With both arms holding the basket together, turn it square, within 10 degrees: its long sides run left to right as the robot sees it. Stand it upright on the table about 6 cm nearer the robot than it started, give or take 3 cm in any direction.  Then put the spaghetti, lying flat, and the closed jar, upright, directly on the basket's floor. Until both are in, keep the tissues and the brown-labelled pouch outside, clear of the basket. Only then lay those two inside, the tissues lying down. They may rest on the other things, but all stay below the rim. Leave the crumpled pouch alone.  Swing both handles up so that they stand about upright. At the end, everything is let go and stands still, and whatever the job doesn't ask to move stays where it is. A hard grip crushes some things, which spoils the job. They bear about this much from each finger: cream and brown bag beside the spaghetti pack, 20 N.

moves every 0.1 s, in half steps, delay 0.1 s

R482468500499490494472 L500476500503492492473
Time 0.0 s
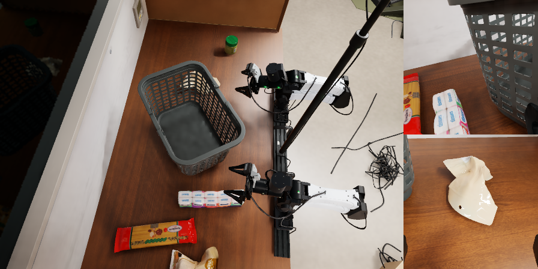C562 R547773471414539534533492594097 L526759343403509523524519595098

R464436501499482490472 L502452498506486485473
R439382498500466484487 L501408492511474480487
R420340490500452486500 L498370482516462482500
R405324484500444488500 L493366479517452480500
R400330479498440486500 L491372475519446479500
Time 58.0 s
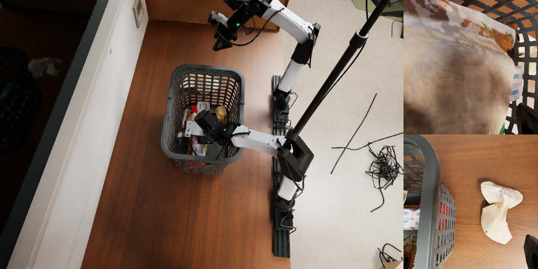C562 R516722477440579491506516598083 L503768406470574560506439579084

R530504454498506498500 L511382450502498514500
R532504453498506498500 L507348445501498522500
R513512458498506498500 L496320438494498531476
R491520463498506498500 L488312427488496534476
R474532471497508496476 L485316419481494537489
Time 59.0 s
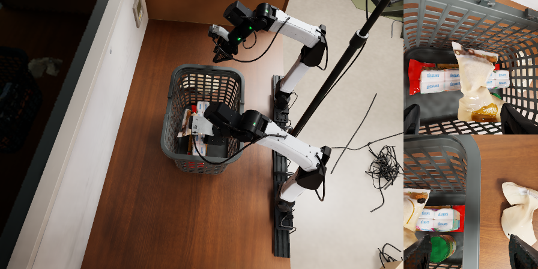C562 R515724461438578490505517598060 L504721375452578541510459591060

R475530493499506494500 L489560390456492516500
R481528494499506494500 L501568415463496511500
R486526498499506494500 L508536451477498509500
R492524499499504494500 L510506470485498506500
R494522499499504494500 L508486485491498507500
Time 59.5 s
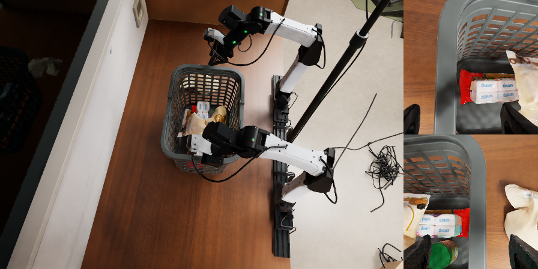C562 R511726460438578491507517598060 L501732358445581523509479597060

R494520499499502494500 L508482487495498507500
R494518499499502494500 L509482489495498507500
R494518501499502494500 L509482489497498506500
R496516501499502494500 L507484491497498506500
R498510500 L505492495
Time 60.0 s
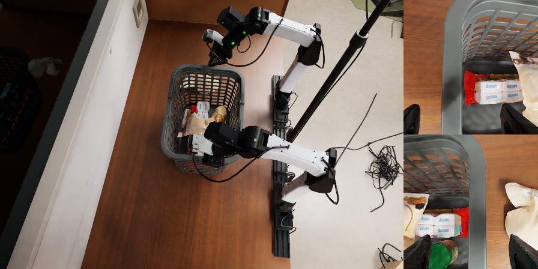C562 R511728460439579491508518598060 L501731357443580521510481598060

R500504500
hold
L500504502
L500504502
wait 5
R497530494 L501530506
R494560489 L500560512
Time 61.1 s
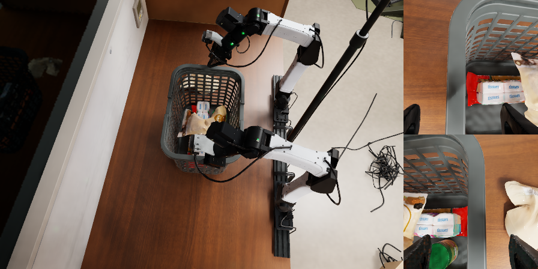C562 R510730460440580491508518598060 L501731356442579519509483598060

R496580482 L502582516
R501574480500504502500 L505586520
R503526477501504506494 L507542523502498498495
R505484475501504506494 L507498523502496500495
R502444482499504508492 L501458522506494501492
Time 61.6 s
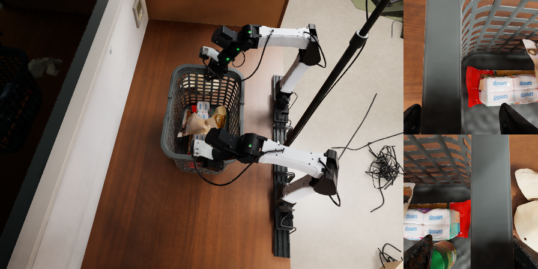C562 R509746456443582491509517598056 L502746360444580520511483598057

R500426482493502509495 L496436517508494503494
R494400485478502513500 L488408516525494505500
R489386481464500515500 L491400523539498503500
R490374469446498515494 L495386535556500499495
R486354453432494521494 L496376547570502497495
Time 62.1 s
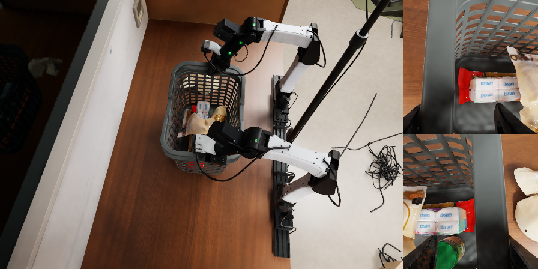C562 R511735455444582488513523596049 L503734361443579524508476597049

R487346431424492522500 L499370567576504494500
R488350413420492521500 L505370584580506491500
R490364394423492516495 L510380606575508490494
R496376379427492512495 L516394617573508486494
R496398365439490508493 L518416633561508486493
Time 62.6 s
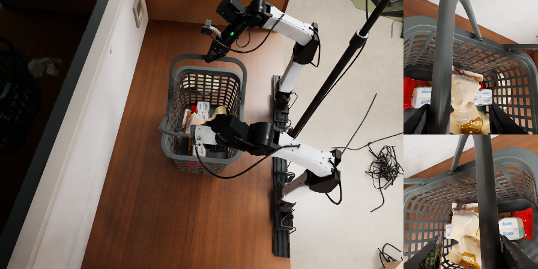C562 R507711445435565460510560580042 L502710371441562552507440579042

R498414363450494505495 L519434639549506485500
R501438385466496501493 L516456621532504486494
R502454409478500499495 L509472596520498487500
R498466454488506502500 L497480553513494492500
R496470482492506503500 L491482525510492497500
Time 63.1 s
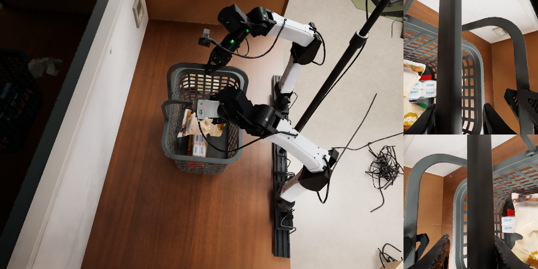C562 R506702420438553442506577564032 L506701394449552568507423564033

R496472501495506507500 L489482510506494499500
R498470502497504508500 L491482507506496501500
R500470500499502508500 L493482509
R500472500499500508500 L495484509
R502472500499500508500 L495484507
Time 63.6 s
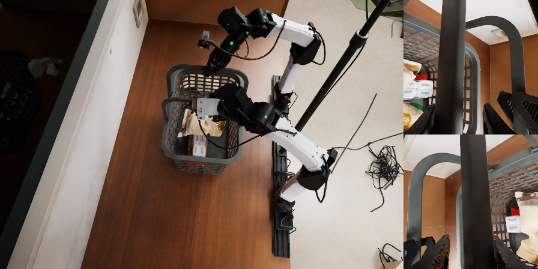C562 R505702419437553443509578562032 L506701396448551568504422562033

R504474499497500508500 L497486504
R504478499499498508500 L498486500
R504482499499498506500 L500488500
R506482499499498506500 L500488500
R506484499 L500490498
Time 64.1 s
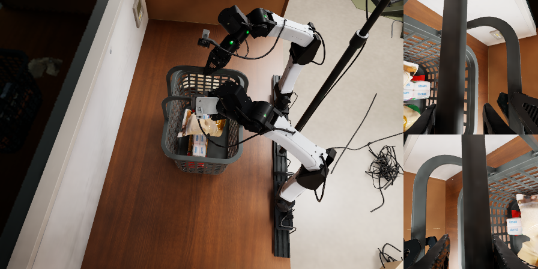C562 R505701419436552444509578562032 L505701397448551568504421561033

R506484499 L502490498
R506486499 L502490498
R506486499 L502492498
R506486499 L502492498
R506486499 L502492498
R506486499 L502492498
R515488518 L507488479
R523486535 L513484460
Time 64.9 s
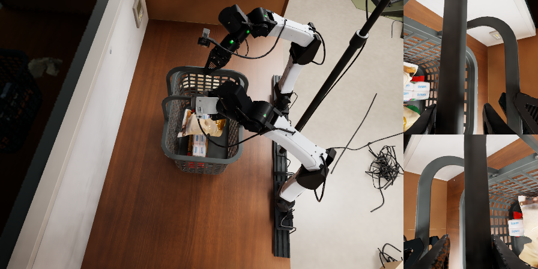C562 R505699419436551443507578562032 L505700397447551568504421561033

R549468552 L536466437
R568464559 L562458423
R573488579503498494500 L578466405498506498500
R565512594504496487500 L577482393497508496500
R547534595506494485540 L563508401495510493540
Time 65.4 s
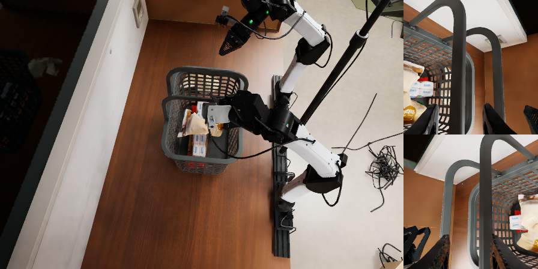C562 R520686432431546444504580560032 L513689380442547566504420560033

R531536581505490489540 L552520420497514492540
R501542550503488492540 L531528462497516492540
R479544525501488490526 L517528494499518492525
R475546511498490486514 L510528511501516492514
R475548511495496480500 L507530507500510488500
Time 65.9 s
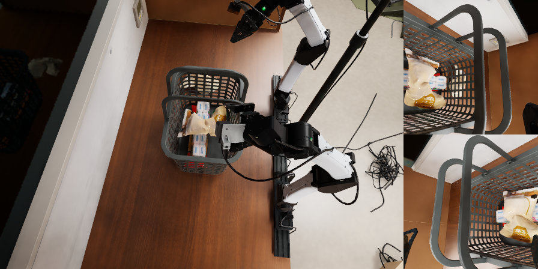C562 R529684444431545444500578563095 L520687366442547566507422562096

R476550515495500478500 L505532505500506486500
R474552516495502478500 L503534504500506486500
R476546515495502480500 L500530502500504488500
R485534510496502484500 L498528502501502490500
R493520507499502490500 L498518502499502492500
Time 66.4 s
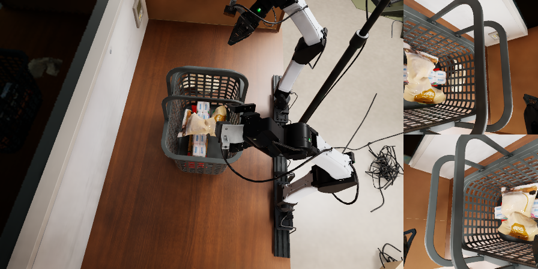C562 R527688444434548442503579562096 L521689367445548569507421561097

R498510502 L498510500
R500506502
R500504502 L496500501
L496500499
L496500499
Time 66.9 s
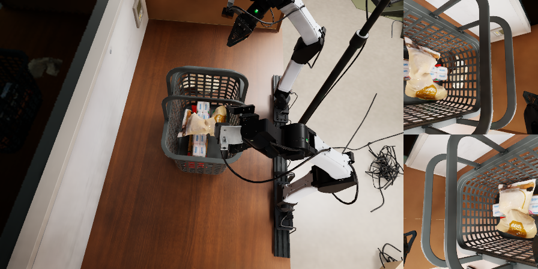C562 R526690445436550442506579561096 L521691367447550569506421561097

hold
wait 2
L502496500
L502496500
hold
hold
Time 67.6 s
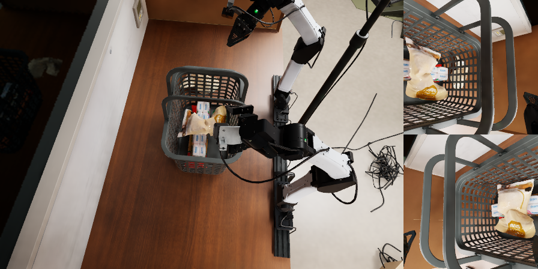C562 R526690445435550443506579562096 L521691367447550569505421561097

hold
hold
hold
hold
hold
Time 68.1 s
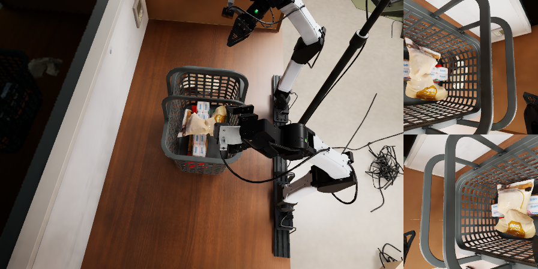C562 R526690445435550443506579562096 L521691367447550569505421561097

hold
hold
hold
hold
hold
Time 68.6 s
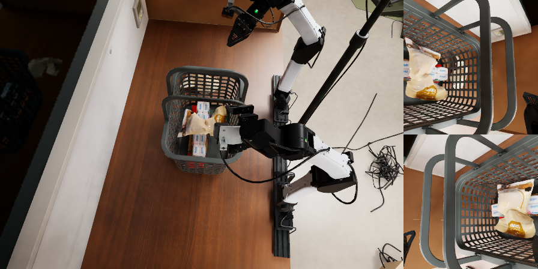C562 R526690445435550443507579562096 L521691367447550569505421561097

hold
hold
hold
hold
hold
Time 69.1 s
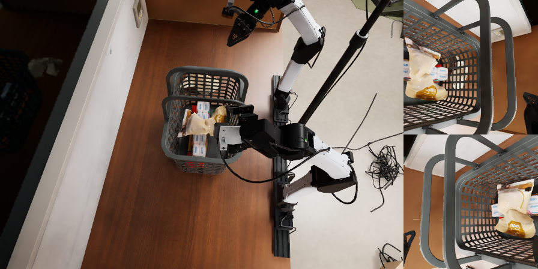C562 R526690445435550443507579562096 L521691367447550569505421561097

done
